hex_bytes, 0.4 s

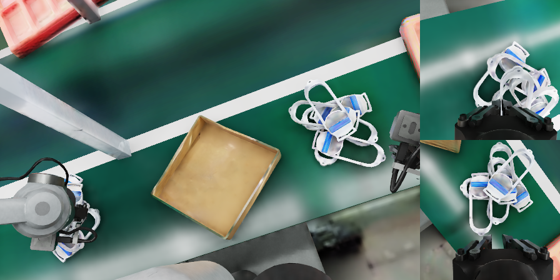R 187 758 198, -8 96 27, 34 -23 91, 21. L -530 812 73, -35 94 1, -93 -35 5, 5. Camera 865, -22 93 28, 97 23 0

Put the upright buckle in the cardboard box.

800800800800800800C7E7D77EE6A982A7B9829FFF
